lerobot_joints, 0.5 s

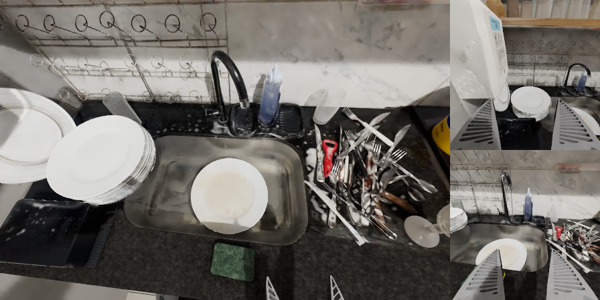R joints -163 -32 25 -164 38 -18 -19, 369 -245 313, 92 10 -38, 11 -99 1, 97. L joints 141 8 -139 -168 -140 63 1, 271 335 554, 93 0 -36, 1 -100 1, 119. Camera 406 -132 717, 49 9 -87, 9 -99 -6
{"right_j1.pos": -162.5, "right_j2.pos": -31.8, "right_j3.pos": 25.1, "right_j4.pos": -164.5, "right_j5.pos": 37.7, "right_j6.pos": -18.3, "right_j7.pos": -18.9, "right_grip.pos": 81, "left_j1.pos": 141.4, "left_j2.pos": 7.6, "left_j3.pos": -139.1, "left_j4.pos": -167.7, "left_j5.pos": -139.6, "left_j6.pos": 63.0, "left_j7.pos": 1.0, "left_grip.pos": 99}

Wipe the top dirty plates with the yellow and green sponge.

{"right_j1.pos": -159.9, "right_j2.pos": -37.7, "right_j3.pos": 41.0, "right_j4.pos": -159.8, "right_j5.pos": 45.5, "right_j6.pos": -26.3, "right_j7.pos": -0.1, "right_grip.pos": 81, "left_j1.pos": 141.4, "left_j2.pos": 7.6, "left_j3.pos": -139.1, "left_j4.pos": -167.7, "left_j5.pos": -139.6, "left_j6.pos": 63.0, "left_j7.pos": 1.0, "left_grip.pos": 99}
